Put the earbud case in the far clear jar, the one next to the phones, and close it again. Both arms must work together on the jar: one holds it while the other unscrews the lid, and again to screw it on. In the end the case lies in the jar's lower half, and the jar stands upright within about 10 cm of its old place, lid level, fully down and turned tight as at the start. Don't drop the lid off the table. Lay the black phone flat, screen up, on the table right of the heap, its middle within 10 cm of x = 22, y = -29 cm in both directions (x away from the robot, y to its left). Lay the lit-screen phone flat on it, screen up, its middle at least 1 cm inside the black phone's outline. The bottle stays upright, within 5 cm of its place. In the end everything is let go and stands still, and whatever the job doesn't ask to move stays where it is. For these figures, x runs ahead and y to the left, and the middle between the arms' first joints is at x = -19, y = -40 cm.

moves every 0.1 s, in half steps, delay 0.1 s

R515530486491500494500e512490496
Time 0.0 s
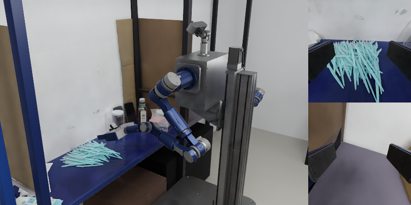C520 R546677787425535557549471582086e669660713 L428682629427539556559497581086e542664543

R559610449471498477500e541466485 L501498504
R609678399449498461500e569436472 L501498504
R647692366439498455500e576420471
R652660360442498458500e569418476
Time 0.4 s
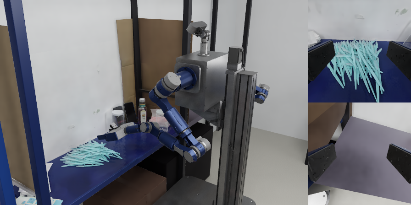C520 R561702772434562543544485589086e677653710 L428682629427539556559497581086e542664543

R611598401461500471500e543444488
R547538460485500486500e516478495
R512510493
R504504502
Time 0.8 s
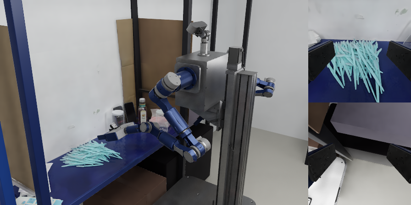C520 R579719755446580526541498591086e686643707 L428682629427539556559497581086e542664543

R504504502
R503504500
R503504500
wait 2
R501504494497504502500e498500491
R495514476490512503500e490504473
R487524452479520505500e477510452
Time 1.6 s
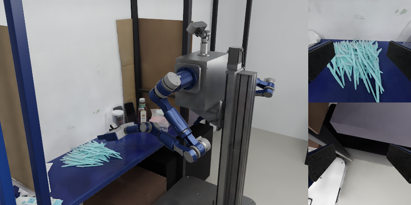C520 R579720755446580526543500590086e685643705 L428682629427539556559497581086e542664543

R475532426471528511500e466510431
R456532403464534515500e451510414
R434524387457536517500e437512408
R407508377455536521500e425510406
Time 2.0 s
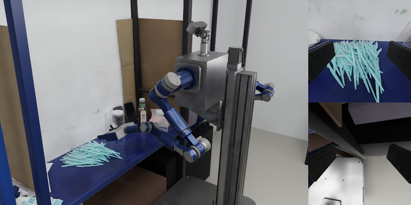C520 R572727737444581518561525576086e677645690 L428682629427539556559497581086e542664543

R378486369453536525500e413504405
R359460373453534527500e406500410
R347436387454530529500e404494421
R344416404460526530500e406490433
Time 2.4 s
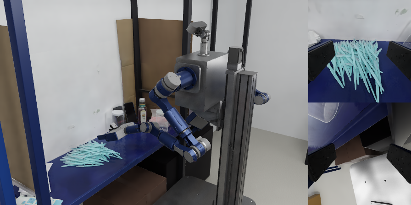C520 R546722710433574506568558544086e659645671 L428682629427539556559497581086e542664543

R355406426466522528500e412486445
R376408447472518526500e426486460
R408422466480512520500e445490473
R445452483488508511500e466494485
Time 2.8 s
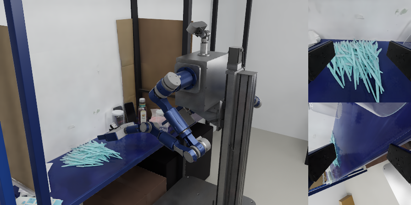C520 R518703696420560501559579517086e643643661 L428682629427539556559497581086e542664543

R481482494e488498494
R497496500
hold
hold
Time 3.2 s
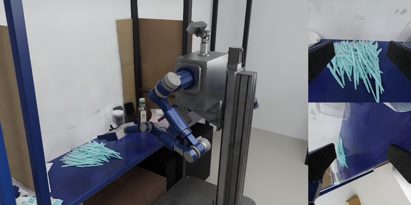C520 R513699694418557501557581513086e639643659 L428682629427539556559497581086e542664543

hold
R493506500504498499500e497506502
R477518502520492500500e490520513
R455528506538486501500e483538527
R432532508557480503500e474554542
R414524509572472509500e464562552
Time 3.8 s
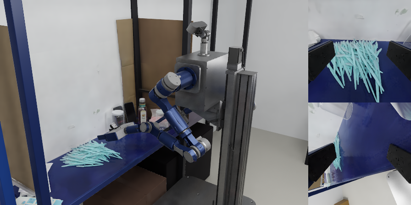C520 R506704695418556507555576533086e636648663 L428682629427539556559497581086e542664543

R401506504582466514500e455564561
R398490493586466519500e450560567
R397476479589464523500e447556569
R409470468582464524500e446546568
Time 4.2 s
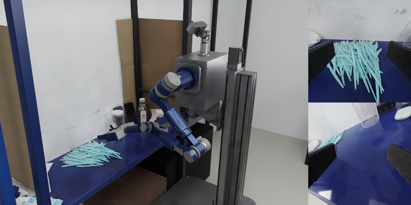C520 R488705695411542516537549578086e628660674 L428682629427539556559497581086e542664543

R426468460571466522500e452536560
R448476464554472520500e463524547
R472488476530484513500e478514531
R491496492511494504500e491506512
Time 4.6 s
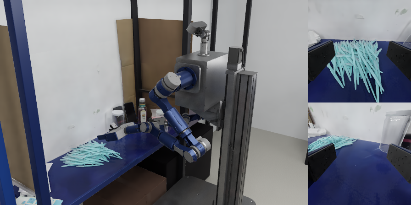C520 R471699687402518509510503599086e618667686 L428682629427539556559497581086e542664543

R499496498
hold
hold
hold
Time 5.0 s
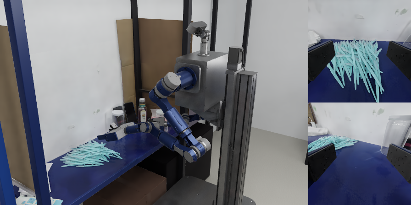C520 R471698686402517508508501600086e617668688 L428682629427539556559497581086e542664543

L501490512
L503480520
L503468535
L504462549
L503452565
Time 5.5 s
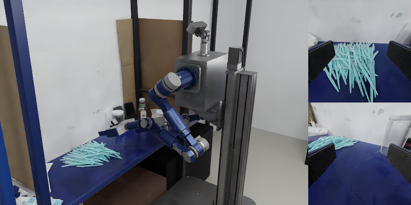C520 R471698686402517508508501600086e617668688 L429677635427539556560496580086e540667550

L503446575
L504444579e467528597
L507444580e465520598
L506446578
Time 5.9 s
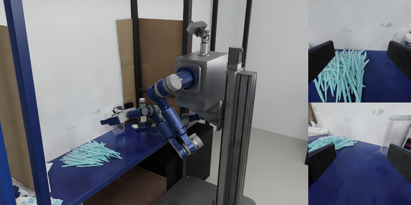C520 R471698686402517508508501600086e617668688 L431667651427539556559496580086e535673568

L504446579
L502468546
L499490508
hold
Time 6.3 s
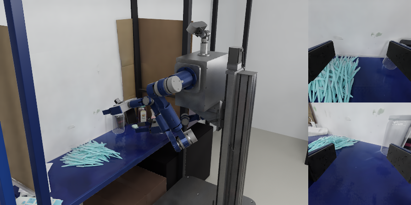C520 R471698686402517508508501600086e617668688 L432659664427539556559496580086e531674585

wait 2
L502502509500502500500e495500504
L505508536497508500500e482502516
L510514570493514498500e463502530
L515520598489520496500e446502545
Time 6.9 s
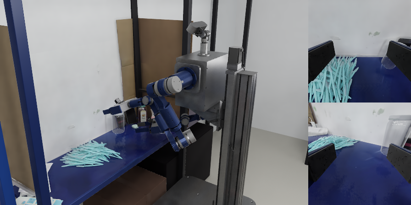C520 R471698686402517508508501600086e617668688 L432660669429540558562497578086e528674587

L518528616486526495500e433498554
L518536626482528493500e421490561
L518538626478528491500e411480571
L516542620473530490500e406470575
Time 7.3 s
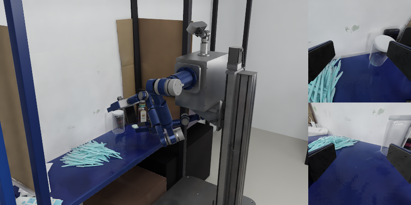C520 R471698686402517508508501600086e617668688 L436668694444551565576502565086e513673599

L509540606470528490500e404458576
L501534589469524488500e404444576
L497528570469522485500e408434573
L495516551469518485500e417426566
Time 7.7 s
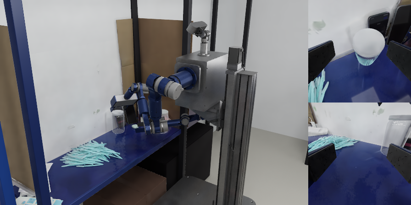C520 R471698686402517508508501600086e617668688 L438678715462571560588507547086e493663615

L493504535469516485500e423418564
L493494520471512484500e433416554
L496486508475510483500e445418546
L498480501479508485500e456426538
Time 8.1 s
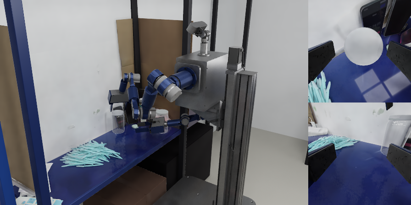C520 R471698686402517508508501600086e617668688 L437680721478586545593505536086e478647627

L500478497483506487500e467436529
L501482494487504490500e477452519
L500486497494502495500e488472511
L500494500e495490504
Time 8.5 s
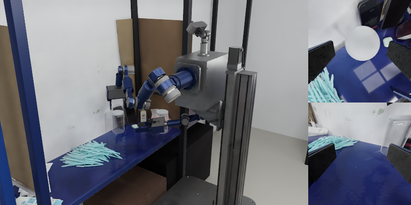C520 R471698686402517508508501600086e617668688 L437676720487592536595501532086e471635632

hold
hold
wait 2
L500512503
L500522507
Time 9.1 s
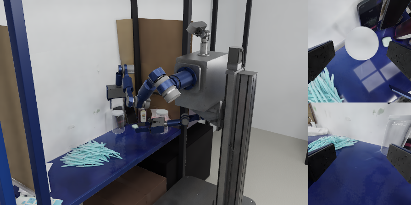C520 R471698686402517508508501600086e617668688 L438676720488593535595500531086e471635633

L500526507
L500528507499498498500
L502524506
L500522507
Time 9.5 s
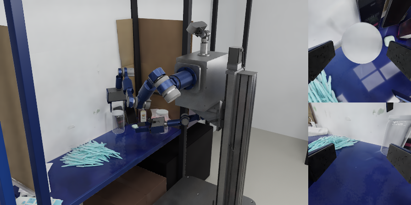C520 R471698686402517508508501600086e617668688 L438682721488593534595500532086e472635633

L497524510
L498518507
L496514505
L498516507
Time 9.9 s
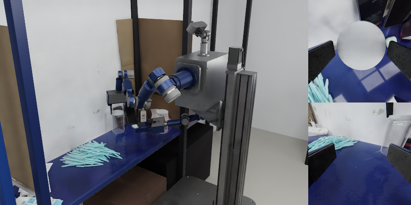C520 R471698686402517508508501600086e617668688 L437686723488593534595500533086e472635633

L498510504500500500460
L500502500500500500460
L500500500500500500460
L500502500500500500460
